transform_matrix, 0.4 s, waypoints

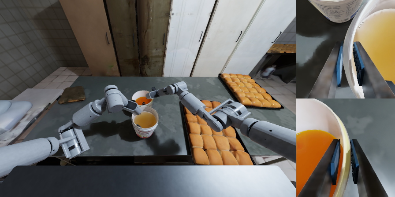R 700 -28 151, 62 33 -71, 44 -90 -4, 13. L 494 92 175, 32 -21 -92, -45 -89 4, 13. Base. Camera 60 0 752, 71 0 -71, 0 -100 0
right matrix: 0.655 0.435 0.617 0.700 0.285 -0.899 0.331 -0.028 0.699 -0.041 -0.714 0.151; gripper: 0.013
left matrix: 0.831 -0.454 0.322 0.494 -0.405 -0.890 -0.210 0.092 0.382 0.044 -0.923 0.175; gripper: 0.013
base: 0.000 0.000 0.000

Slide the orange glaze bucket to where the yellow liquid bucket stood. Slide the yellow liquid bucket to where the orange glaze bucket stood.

right matrix: 0.665 0.410 0.624 0.696 0.264 -0.911 0.318 -0.017 0.699 -0.047 -0.714 0.152; gripper: 0.000
left matrix: 0.826 -0.463 0.322 0.498 -0.412 -0.885 -0.215 0.081 0.384 0.045 -0.922 0.175; gripper: 0.000
